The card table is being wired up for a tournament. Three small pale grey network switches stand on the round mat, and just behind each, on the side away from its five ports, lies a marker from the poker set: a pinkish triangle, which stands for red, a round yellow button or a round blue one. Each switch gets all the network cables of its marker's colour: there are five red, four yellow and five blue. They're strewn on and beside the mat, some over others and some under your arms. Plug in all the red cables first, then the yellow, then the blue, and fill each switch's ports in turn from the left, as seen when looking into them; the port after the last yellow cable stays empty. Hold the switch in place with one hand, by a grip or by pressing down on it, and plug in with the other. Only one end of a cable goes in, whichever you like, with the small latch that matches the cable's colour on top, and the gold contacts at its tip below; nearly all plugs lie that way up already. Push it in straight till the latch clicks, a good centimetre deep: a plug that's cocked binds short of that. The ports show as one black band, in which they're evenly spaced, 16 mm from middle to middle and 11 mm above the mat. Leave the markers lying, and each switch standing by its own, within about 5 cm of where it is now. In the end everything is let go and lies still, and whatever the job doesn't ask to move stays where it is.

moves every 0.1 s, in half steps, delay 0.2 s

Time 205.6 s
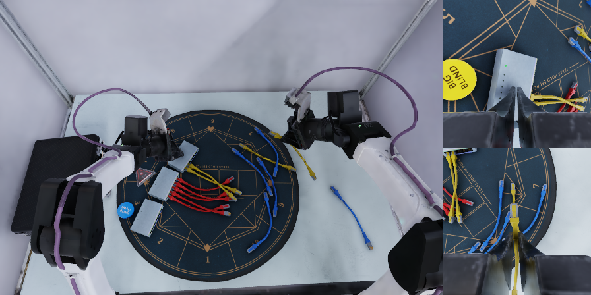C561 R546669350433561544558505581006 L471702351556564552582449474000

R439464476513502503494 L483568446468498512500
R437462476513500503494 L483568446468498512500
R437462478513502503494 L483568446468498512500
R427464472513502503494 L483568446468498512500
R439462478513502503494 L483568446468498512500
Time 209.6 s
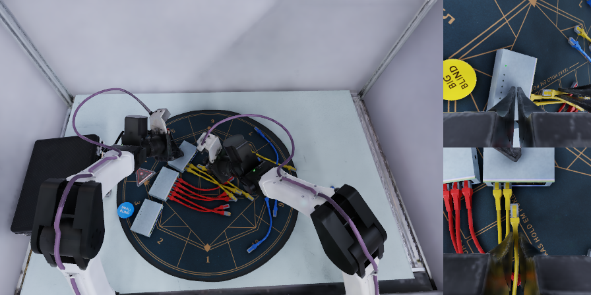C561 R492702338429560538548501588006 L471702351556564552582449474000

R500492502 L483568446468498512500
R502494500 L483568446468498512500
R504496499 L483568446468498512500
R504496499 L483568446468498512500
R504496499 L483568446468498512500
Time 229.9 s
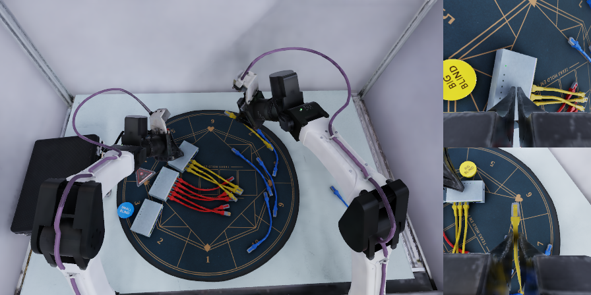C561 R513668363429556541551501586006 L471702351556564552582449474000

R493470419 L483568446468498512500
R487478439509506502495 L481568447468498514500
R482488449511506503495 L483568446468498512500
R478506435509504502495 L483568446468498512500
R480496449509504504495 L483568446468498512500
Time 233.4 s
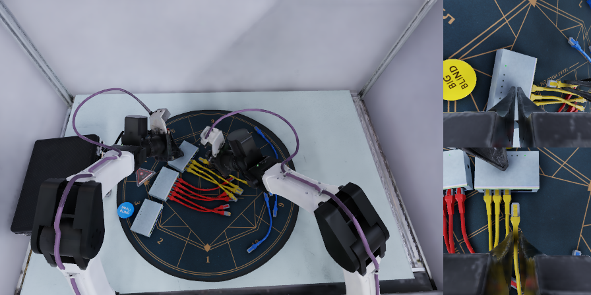C561 R493699343428557540549500587006 L471702351556564552582449474000

R504502499 L483568446468498512500
R504502499 L483568446468498512500
R504502499 L483568446468498512500
R504502499 L483568446468498512500
L483568446468498512500
R501502498 L483568446468498512500
L483568446468498514500
R501502498 L483568446468498512500
L483568446468498512500
L483568446468498512500
R499502496 L483568446468498512500
R499502496 L483568446468498512500
R501502496 L483568446468498512500
L483568446468498512500
R493510504 L483568446468498512500
R485516508 L483568446468498512500
R483518508 L481568447468498512500
R484516512 L483568446468498512500
R482508511 L483568446468498512500
R479502513 L483568446468498512500
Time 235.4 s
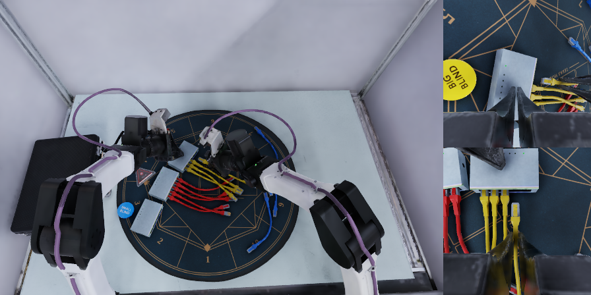C561 R493703343429558539549501587006 L471702351556564552582449474000

R478502511 L483568446468498512500
R481502507 L483568446468498512500
R484500504 L483568446468498514500
R486496503 L483568446468498514500
R488494503 L483568446468498512500
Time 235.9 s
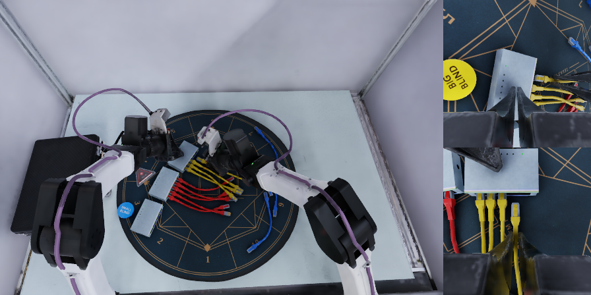C561 R491705345429558539549501587006 L471702351556564552582449474000

R488492503 L481568447468498512500
R490494502 L483568446468498512500
R491494504 L483570446468498512500
R489498505 L483568446468498514500
R490502509 L483568446468498512500
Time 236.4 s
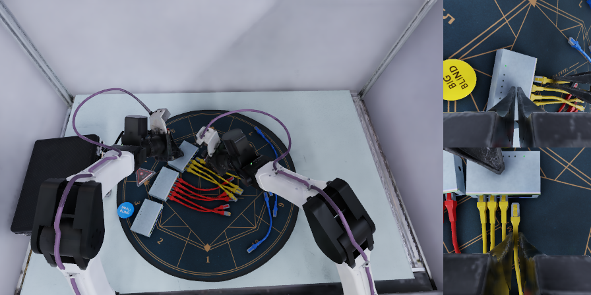C561 R490704345428558539548501588006 L471702351556564552582449474000

R494502508 L481568447468498512500
R497502505 L483568446468498512500
L483568446468498512500
L483568446468498514500
L483568446468498514500
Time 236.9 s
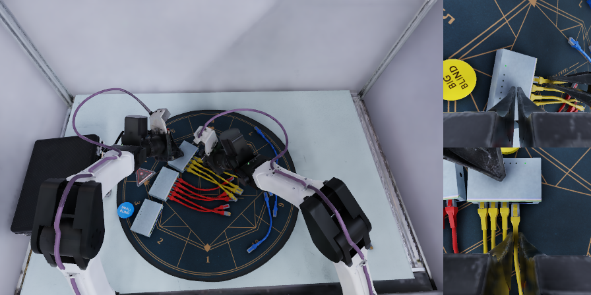C561 R488704346428557540548501587006 L471702351556564552582449474000

L481568447468498512500
L481568447468496512500
L483568446468498512500
R500502500 L483568446468498512500
R496502501 L483568446468498512500
R494502501 L483568446468498514500
R494502501 L481568447468498512500
R487494505502500501494 L483568446468498512500
R480486509505498503494 L483568446468498512500
R472478513508498506494 L483568446468498514500
R467470516508496508494 L483568446468498514500
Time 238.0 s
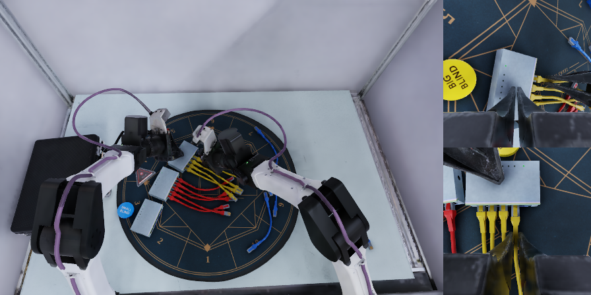C561 R487705347428557540549500587006 L471702351556564552582449474000

R472470513508498508494 L483570446468498512500
R478472510508498508494 L481568447468498512500
R483478508508498508494 L481568447468498512500
R487484507506498507494 L483568446468498514500
R489488505505498505494 L483568446468498512500
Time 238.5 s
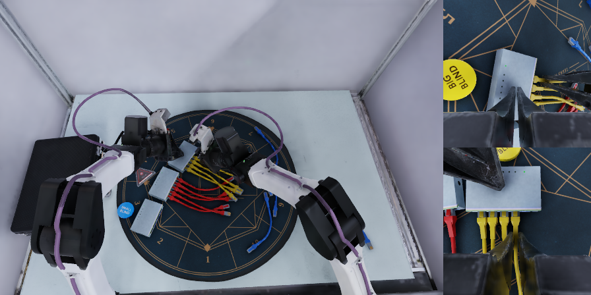C561 R486705348429558540549501587006 L471702351556564552582449474000

R493492504503500503494 L481568447468498512500
R497498503502500501494 L483568446468498512500
R500502500500500500495 L483568446468498514500
R500504500 L483568446468498514500
L481568447468498512500
L483568446468498512500
L483568446468498512500
L483568446468498514500
L483568446468498514500
L483568446468498512500
L483568446468498512500
L481568447468498514500
R502502500500500500514 L484540452472498511500
R502502500500500500507 L486510458476498510500
R502502500500500500505 L486508460476498510500
R505494497 L489482464480498509500
R511486493 L491452471483500506500
R511486493 L491452473485500506500
R515444492 L496424484495500503500
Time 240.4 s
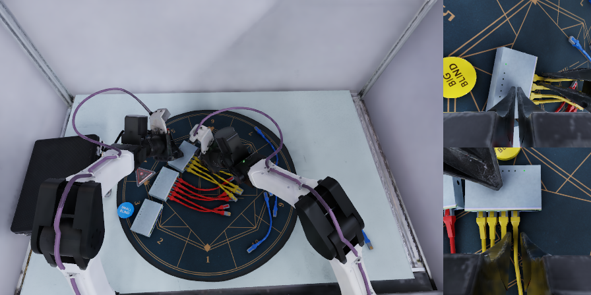C561 R486705348429558540549501587012 L471702350555567549583449477000

R518400489 L500394500504502501500
R532370478500504500500 L499364502514502499500
R545340473502510501500 L498336509524504496500
R537354481507510504500 L497350513528502495500
R556398468505522503500 L487370491526504496500
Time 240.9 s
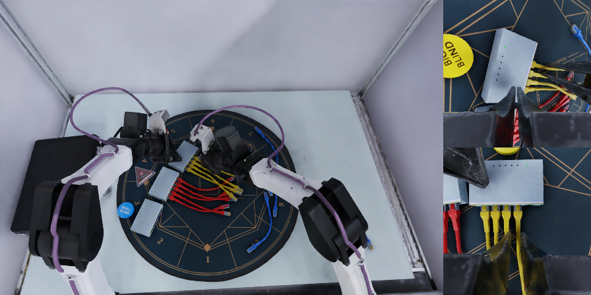C561 R487701345430560538549502587012 L470699345554573542584448482000

R577460451498534499500 L479396464522504497500
R574506449490532494500 L480418462516504498500
R571500452495536497500 L472434445514504497500
R564474460505538503500 L468442446514506497500
R561464463508536506500 L473452447512506497500
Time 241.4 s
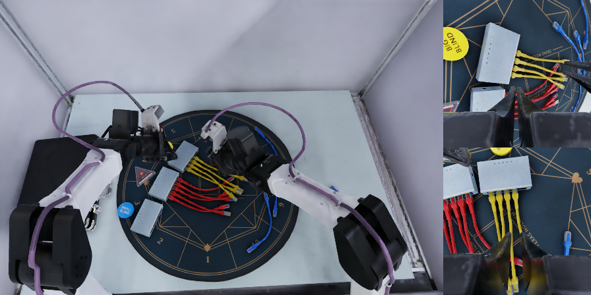C561 R497689339436561547560501580012 L468687341554570546584450479000

R565454462510538508500 L472448445514506497500
R568454467513542509500 L472446443516506496500
R564468468508538506500 L477450448515506494500
R571474462507540504500 L474450444515506494500
R573476462507542504500 L474452443515508494500
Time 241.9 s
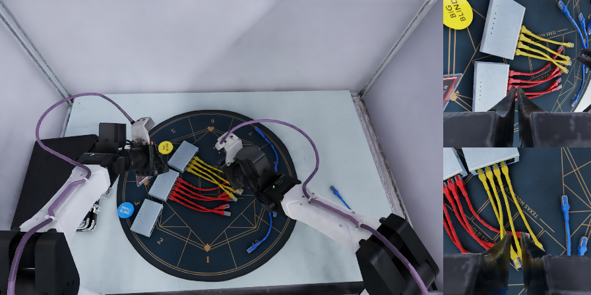C561 R509690329449561560576500565012 L461687328553571546584450480000

R569482463505538505500 L479456447513508495500
R574480457505542505500 L476456442514508497500
R577480459507544504500 L477458438514508497500
R571488460507540502500 L480462443511508495500
R576490457505542503500 L477464438511508495500
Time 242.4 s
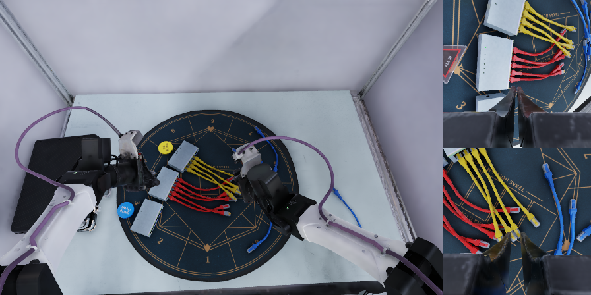C561 R520689321462560570588499548012 L456686318553571546584450479000

R584492455504544501500 L477464438511508495500
R580498458502540500500 L482470441511508495500
R584506455502544500500 L480474435509508496500
R580516458501546498500 L481480437511510495500
R575524459499540494500 L484484442509510496500
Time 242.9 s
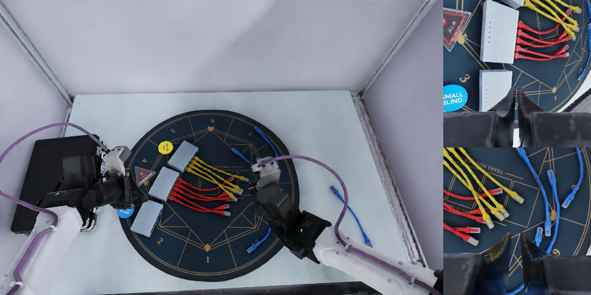C561 R528687315474557578595500531012 L451686307553571546584450480000

R564536468497530495500 L492490459509508496500
R553538479499520494500 L503492479511510495500
R545542483499514494500 L508496490511508495500
R534536488501510496500 L505494497513506495500
R525528494503508497500 L503488505516506496500
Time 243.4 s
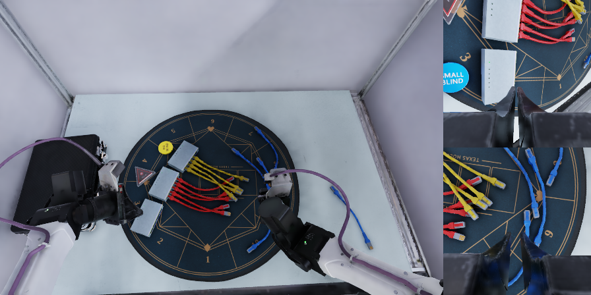C561 R536692309487558580599500516012 L447689298554571544584449479000

R523528494503508497500 L500484510516504496500
R523530494501506496500 L501482512516504496500
R523530492501506496500 L500484510516504496500
R523528492501506496500 L502486508513504495500
R523526492501506496500 L502486508513504495500
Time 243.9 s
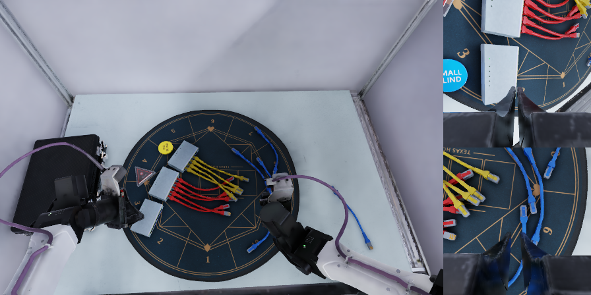C561 R537697309488557581599500515012 L447692297554572544584450479000

R523520492501506496500 L502482510513504495500
R521516495501506496500 L503478512513504495500
R523512494501506496500 L503476512513504495500
R523512492499506494500 L503476512513504495500
R525514492499506494500 L502478510511504495500
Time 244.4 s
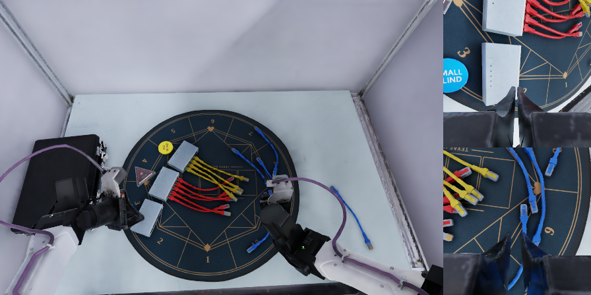C561 R537699309487557581599501515012 L447694297555571544584449478000

R525514492499506494500 L502480508510502498500
R523512492499504494500 L501482506508502500500
R516506496 L499486506506500501500
R508500500 L499490506
R504496501 L499496504
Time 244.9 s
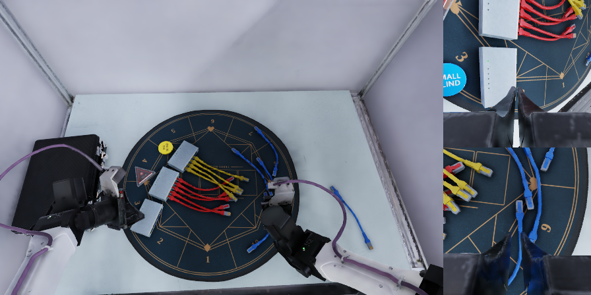C561 R539700308490558581599499513012 L448692297557568546582448475000

R502496500 L497498505
L497498505
L499498504
L499498504
L499498502
L499498502
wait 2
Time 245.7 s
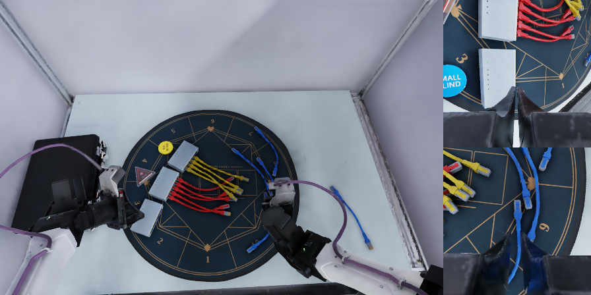C561 R540700308490557582599499513012 L448691298557567547582449474000

hold
hold
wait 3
R501510504500500498512
R502516510500500498512
R502522516500500500509
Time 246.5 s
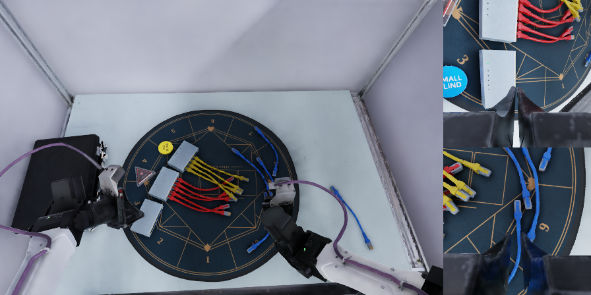C561 R540700308490557581599499513014 L448691298557567547582449474000

R502526518
R498524519
R493516514
R488508511
R488506509
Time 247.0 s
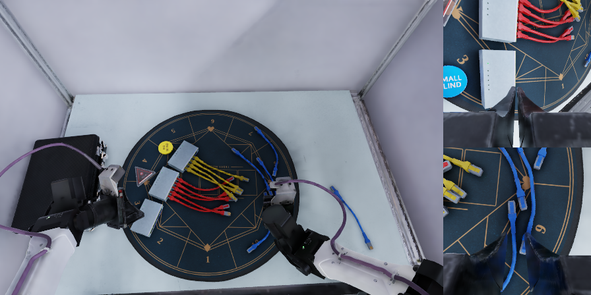C561 R542703309493558581599498511023 L448691298557567547582449474000

R489508507
R491508506
R491510506
R493508504
R495504503
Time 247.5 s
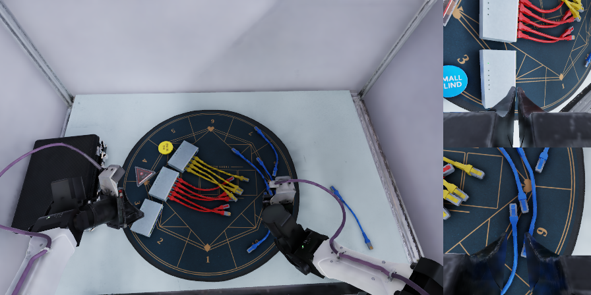C561 R541703310492557582599498511023 L448691298557567547582449474000

R494498501
R499498502
R500504500
R500508500
R502516500
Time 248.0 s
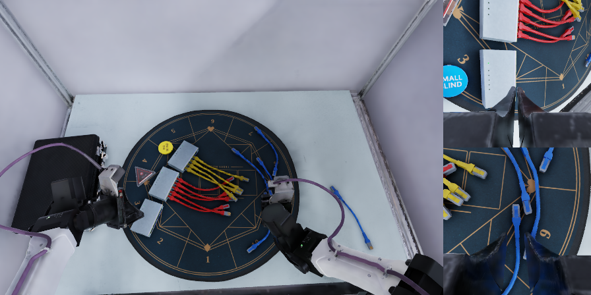C561 R540704310490557582599499513023 L448691298557567547582449474000

R503520497
R501516498
R502508500
hold
hold
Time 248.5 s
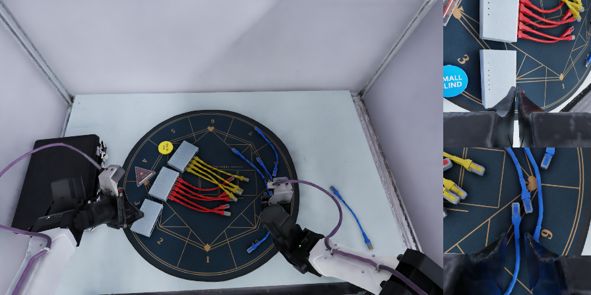C561 R540706310490557581599499513023 L448691298557567547582449474000

R504504499
R503504497
R503504497
hold
hold
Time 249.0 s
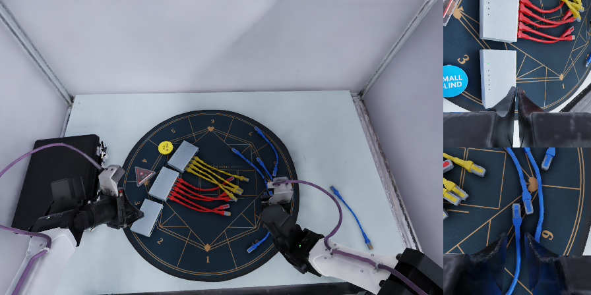C561 R540706311490557582599500513023 L448691298557567547582449474000

R501502498
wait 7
R504502499
R504502499
R504502499
hold
hold
hold
hold
hold
R502502500498500499476 L498516500
R502502500498500499476 L496530501
R500502498498500499485 L494544499
R498502499498498500495 L493558498
R498502499498498500495 L493556496
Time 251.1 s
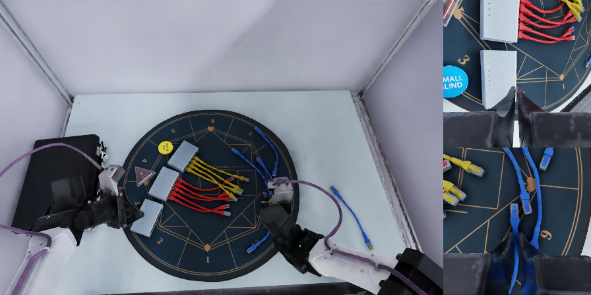C561 R540706311490557582599499512006 L447692299557567547582449474000

R498502499498498500495 L493544498
R498486499 L494532501
R498472499 L496530501506502501500
R498442499 L499530496
R496414501 L499530494
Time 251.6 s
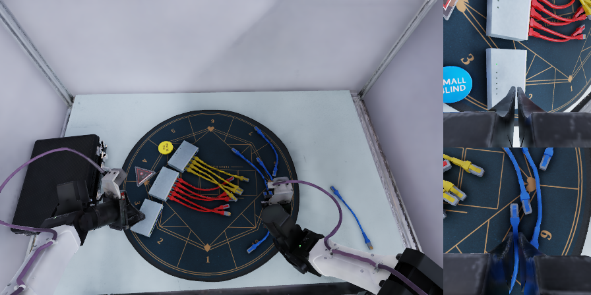C561 R541706310491557581599498512006 L447698299556568547582449475000

R490386509503500505495 L499526494
R483396516508500508495 L499520494
R485396514508500508495 L501520494
R490402509506500507495 L500520492
R490388509506500507495 L502522491
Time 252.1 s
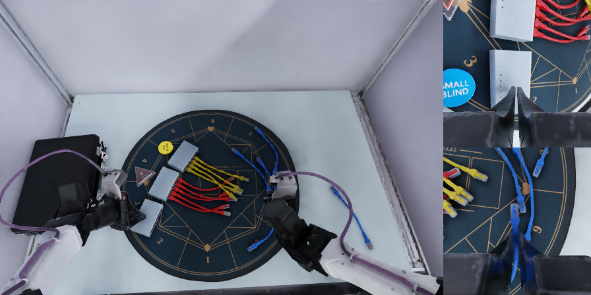C561 R541694309492560580599496513006 L447700299556568548583449475000

R485394514511500510495 L502520489
R485390514511500512495 L502518489
R488392509508500508495 L502516489
R487380507508500508495 L502516491
R484392510511500512495 L502516489
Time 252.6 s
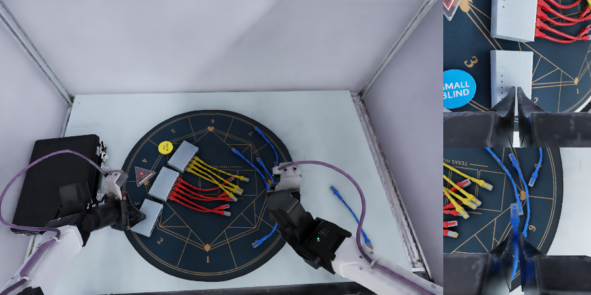C561 R542682309493562578599494513006 L447701299556568548583449475000

R469398499511492512495 L502514491
R457406486509482510495 L501508494
R456420490509484510495 L501508494
R436430482509472512495 L501508494
R426444477509462512495 L501510494
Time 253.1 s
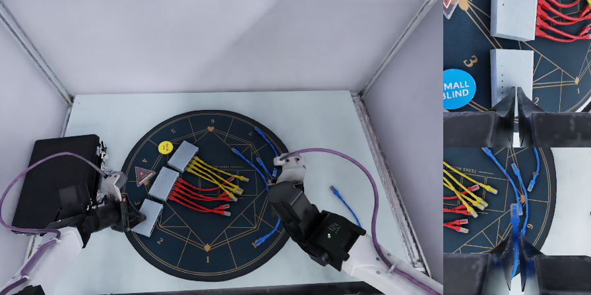C561 R538669308490562578598495517006 L447702299557566549582449474000

R407454465509452512495 L501510494
R394452462512446516495 L501508494
R412448478512458518495 L501508494
R407448481513458520495 L501508494
R401448481513456521495 L501508494
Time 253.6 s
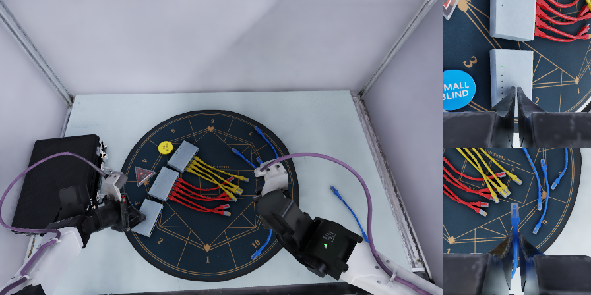C561 R529669301476565572593494537006 L447702299557566549582449473000

R408448485515462521495 L501508494
R397450482513458521495 L501508494
R392452481513456521495 L501508494
R404450486513464521495 L501508494
R394446480512458524495 L501508494
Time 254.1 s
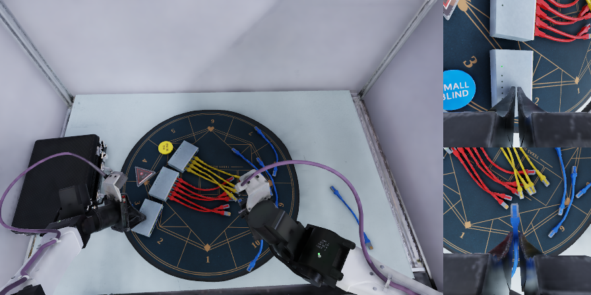C561 R518670294459566563581495558006 L447702299557566549582449473000

R388444478512454524495 L501508494
R400440485512462526495 L501508494
R392444479512458526495 L501508494
R389444473512454524495 L501508494
R399442481512462526495 L501508494
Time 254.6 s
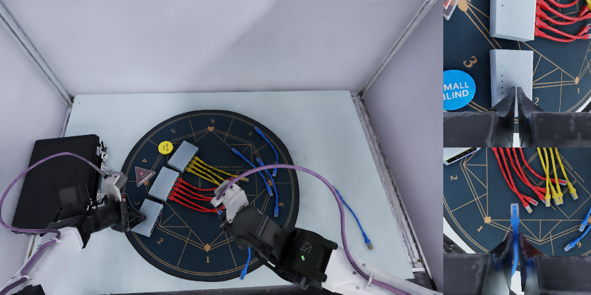C561 R507672289447567552568497573006 L447702299557566549582449473000

R391444475510456526495 L501508494
R388446471510452526495 L501508494
R379458469510448526495 L501508494
R373470469510446526495 L501508494
R386494480510458526495 L501508494
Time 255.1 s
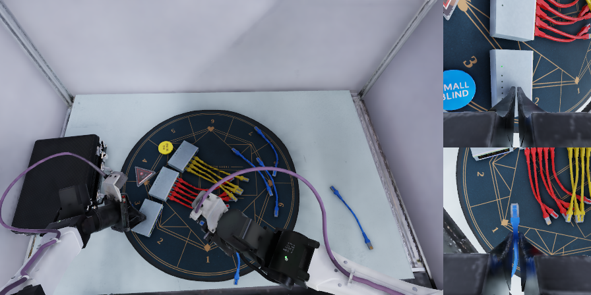C561 R496673284437567538551499586006 L447702299557566549582449473000

R399508491510472526495 L501508494
R406516502511482528495 L501508494
R423496504511488528495 L501508494
R430508507511490528495 L501508494
R436520507510492524495 L501508494
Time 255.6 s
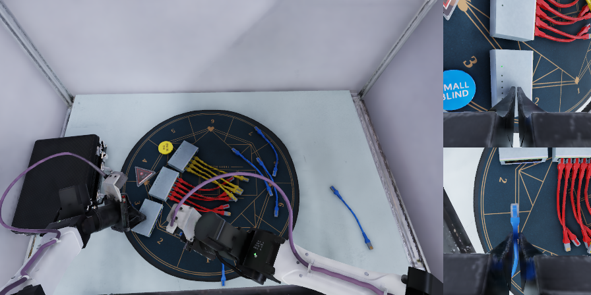C561 R483683281431568526536500593006 L447702299557566549582449473000

R432532508510492524495 L501508494
R440526506510492522495 L501508494
R442516506510494522495 L501508494
R440498508510494524495 L501508494
R436488509510494526495 L501508494
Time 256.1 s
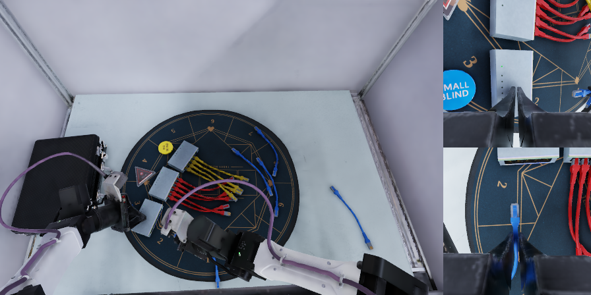C561 R479695282430567526535501594006 L447702299557566549582449473000

R440490508510494524495 L501508494
R442482508510494522495 L501508494
R444476507510494522495 L501508494
R444470507510494524495 L501508494
R442466508510494524495 L501508494
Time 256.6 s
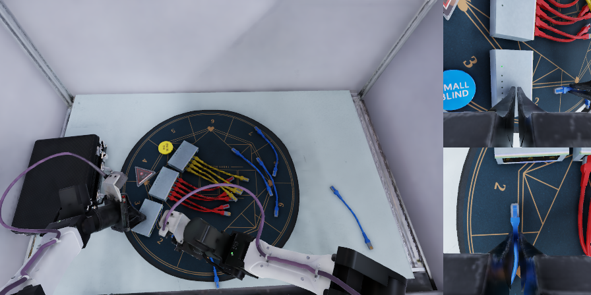C561 R476703283430567525535501594006 L447702299557566549582449473000

R441464510510494524495 L501508494
R441464510510494524495 L501508494
R442456508510494524495 L501508494
R448456506510494522495 L501508494
R452456505510494522495 L501508494
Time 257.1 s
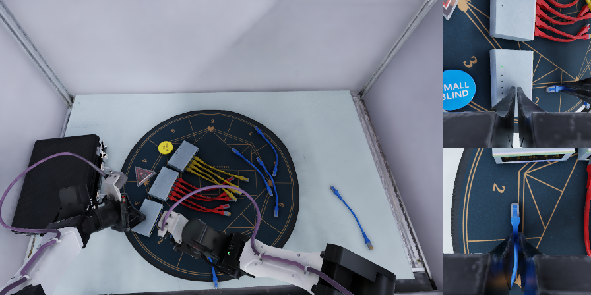C561 R474706283429566526535500594005 L447702299557566549582449473000

R454456505509494520495 L501508494
R453456503509494520495 L501508494
R453456503509494520495 L501508494
R456458504509496520495 L501508494
R465460506507496519495 L501508494
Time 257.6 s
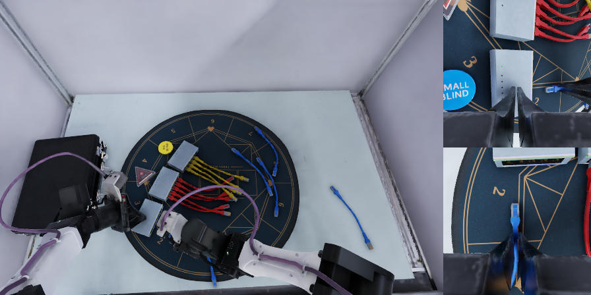C561 R473705283429565526534500594005 L447702299557566549582449473000

R475470506505498513495 L501508494
R487482505502498508495 L501508494
R495492503 L501508494
L501508494
R504502501 L501508494
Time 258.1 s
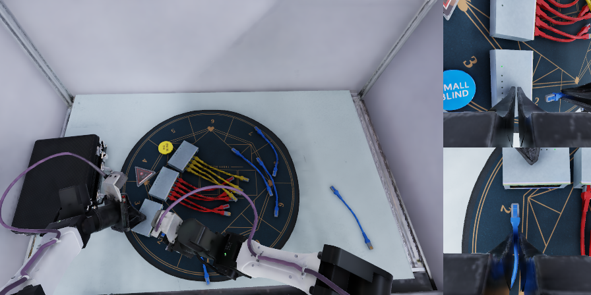C561 R467700284423558526532500595005 L447702299557566549582449473000

R504502501 L501508494
R504502501 L501508494
R504502501 L501508494
R504502501 L501508494
R504502499 L501508494
R503502497 L501508494
R503502497 L501508494
R504502499 L501508494
R504502499 L501508494
R504502499 L501508494
R504502499 L501508494
L501508494
L501508494
L501508494
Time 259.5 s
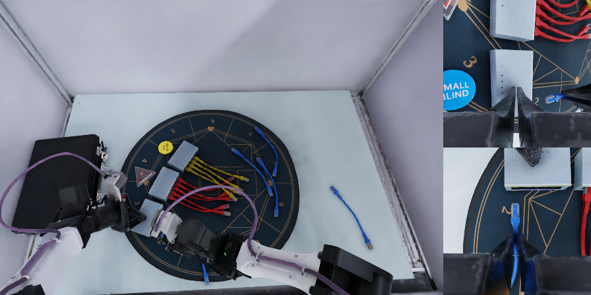C561 R467700284423558526532500595005 L447702299557566549582449473000

L501508494
L501508494
R492504502 L498518482487500505500
R485508506 L493526473481498509500
R481512507 L492532465478496511500
R480512509 L491534463478496511500
R481520509 L493532463478498510500
R481520509 L491532463478496510500
R480520509 L493532463478498510500
